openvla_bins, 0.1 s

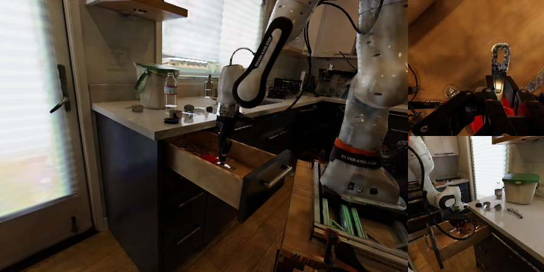R 74 84 787, -7 95 29, 13 30 -95, 16. Camera 231, 7 -94 -32

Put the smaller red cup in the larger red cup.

127 129 128 128 128 128 10
